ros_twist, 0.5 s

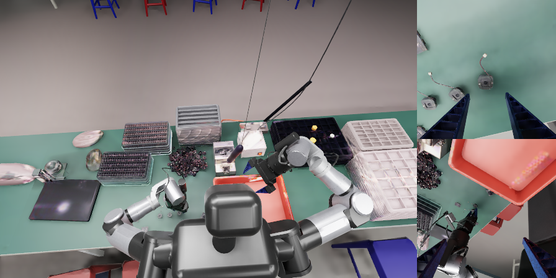R 285 -166 362, 0 49 -87, -86 -44 -25, 99. L 268 203 55, 0 0 -100, -31 -95 0, 50. Camera -107 40 1315, 56 -2 -83, -7 -100 -2

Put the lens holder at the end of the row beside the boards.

right_twist: {linear: {x: -0.002, y: -0.001, z: -0.001}, angular: {x: -0.01, y: 0.01, z: 0.00}}
right_gripper: {position: 0.101}
left_twist: {linear: {x: -0.006, y: 0.007, z: -0.047}, angular: {x: -0.01, y: 0.00, z: -0.05}}
left_gripper: {position: 0.049}
